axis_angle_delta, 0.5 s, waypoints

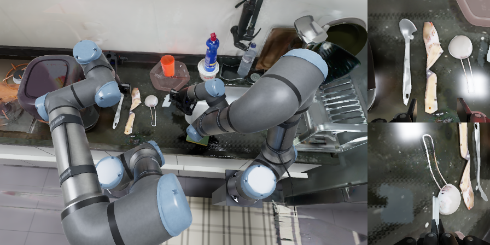R 402 86 85, 19 65 -73, 18 71 68, 3. L 335 297 236, 15 0 -99, -2 -100 0, 53. Camera -125 -11 1005, 40 2 -91, 6 -100 0

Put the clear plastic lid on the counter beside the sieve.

right position: -0.6 0.6 -0.6; rotation: 0.41 0.91 -0.09 1.4; gripper: 0.0
left position: 0.0 0.0 0.0; rotation: -0.01 -0.66 0.75 0.3; gripper: 5.4
